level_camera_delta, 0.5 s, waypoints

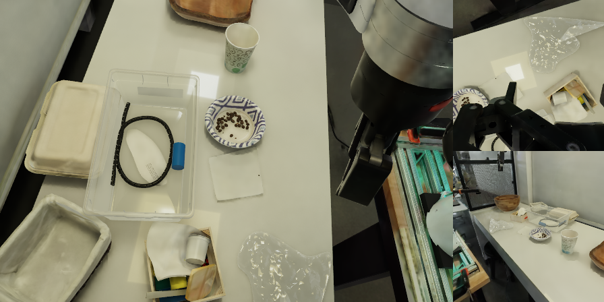R 200 332 172, 17 98 -7, -40 0 -92, 88. Camera 751, 14 88 46, 99 -15 0

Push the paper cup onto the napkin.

R395580686452589480500
